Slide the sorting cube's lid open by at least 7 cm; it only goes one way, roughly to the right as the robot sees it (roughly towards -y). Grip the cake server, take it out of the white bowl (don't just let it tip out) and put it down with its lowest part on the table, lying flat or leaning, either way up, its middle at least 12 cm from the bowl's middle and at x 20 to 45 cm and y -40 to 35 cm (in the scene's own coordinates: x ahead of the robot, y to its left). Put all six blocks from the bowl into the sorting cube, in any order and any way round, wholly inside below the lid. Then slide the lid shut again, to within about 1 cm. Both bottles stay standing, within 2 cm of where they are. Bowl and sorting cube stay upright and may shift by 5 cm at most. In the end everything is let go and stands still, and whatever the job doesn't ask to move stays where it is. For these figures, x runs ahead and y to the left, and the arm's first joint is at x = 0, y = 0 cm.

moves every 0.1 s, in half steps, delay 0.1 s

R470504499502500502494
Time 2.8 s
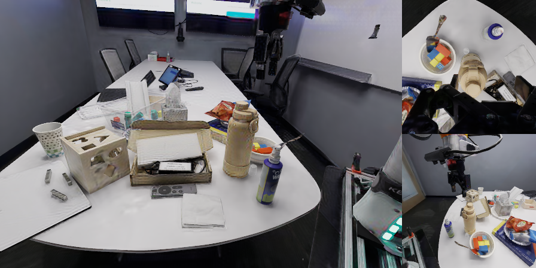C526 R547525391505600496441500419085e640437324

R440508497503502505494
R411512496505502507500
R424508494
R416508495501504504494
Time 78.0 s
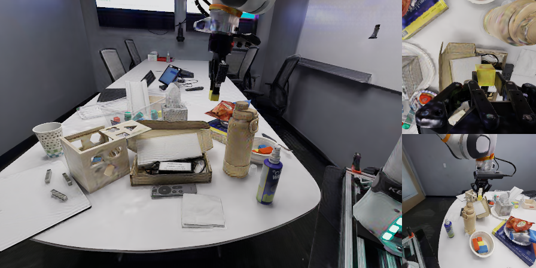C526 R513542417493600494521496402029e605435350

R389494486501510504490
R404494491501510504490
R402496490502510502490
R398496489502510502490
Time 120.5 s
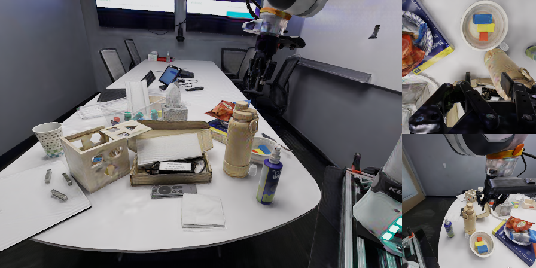C526 R552542430488599493523496403049e626433343

R540590479504494501500
R534576482
R524582480
R516588479
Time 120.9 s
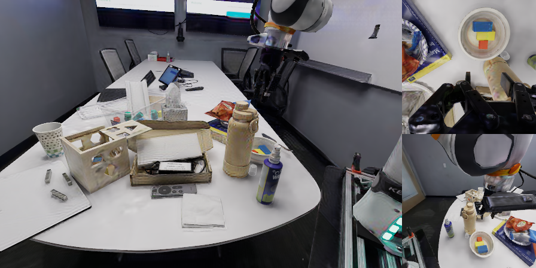C526 R557551429488599494524497403049e625433344

R513602476502496502500
R510584477
R508588477
R502590476502496500500
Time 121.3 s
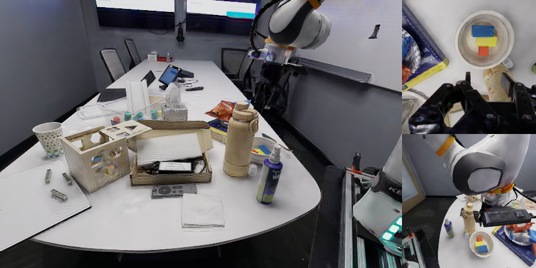C526 R559563428488599494525498403049e621434347

R501596474
R501584474
R503576474500496500500
R504566478
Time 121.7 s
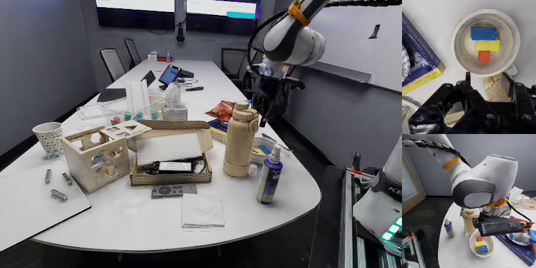C526 R559574426488599494526498404049e614435352

R506558479
R508552481
R508546479
R506538479502496500500
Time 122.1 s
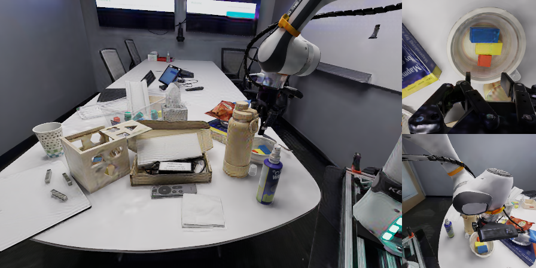C526 R559581425488599494527497404049e608436356

R506534479
R506530479
R506530479
R506530479
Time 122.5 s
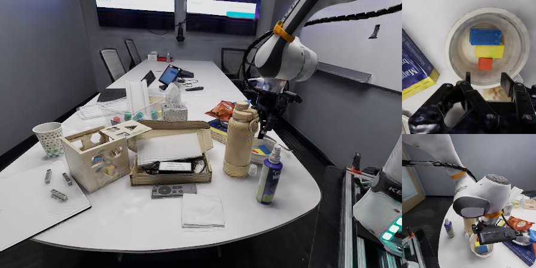C526 R559585425487599494528497404049e605437357

R504524478
R504518478
R502512480
R502510480
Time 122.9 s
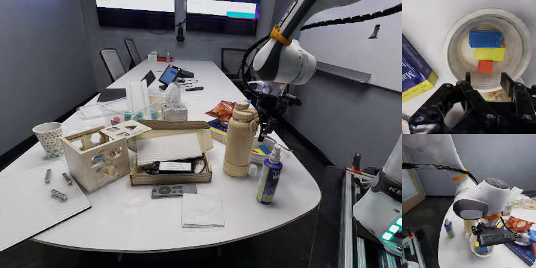C526 R559587425488599494528497404049e603438358

R502508480
R501508482
R503504486
R501500492
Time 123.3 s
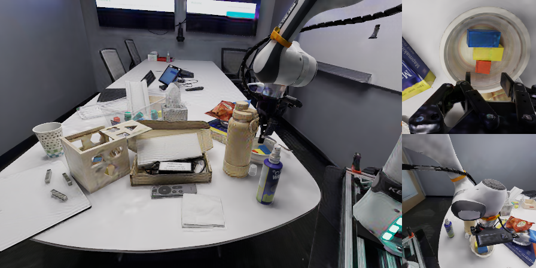C526 R559589423488599494528498404049e603438358

R501498496
R500496498
R498496500
R498496500
R498496500
R498496500
R500496500
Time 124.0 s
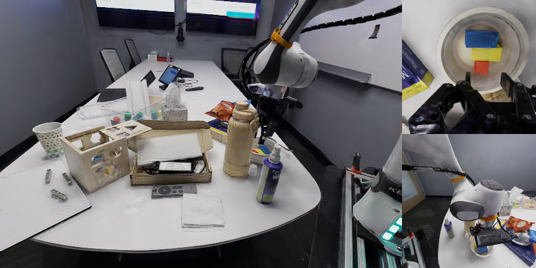C526 R560589423488599494528498404049e603438358

hold
hold
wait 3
R493522503498500500505
R486542508496502499505
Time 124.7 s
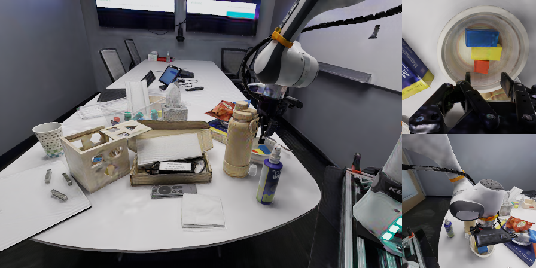C526 R559589423487599495528498404049e603438358

R488542510
R491554515
R492558519
R494552519
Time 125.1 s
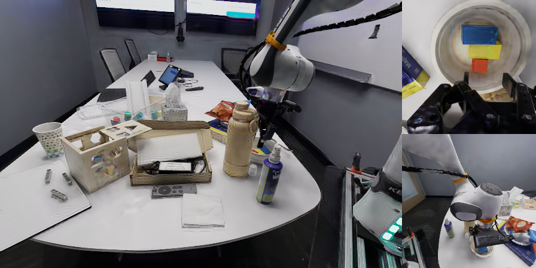C526 R558592421486599493528497404054e599439360

R494550519
R494546521
R494538521
R496536522
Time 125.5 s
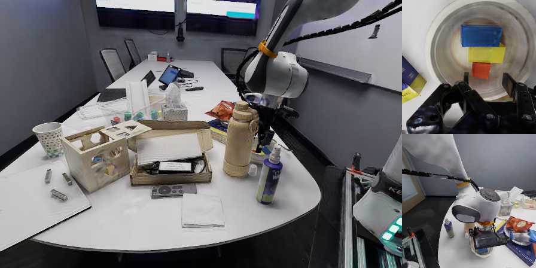C526 R557598421487599492528496404054e594441362

R496534520
R495534517
R499528514
R502524509
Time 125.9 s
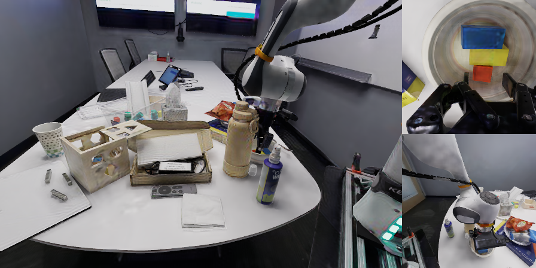C526 R557600421487599492528496404054e592443364

R502518509
R502516509
R502514511
R502514511
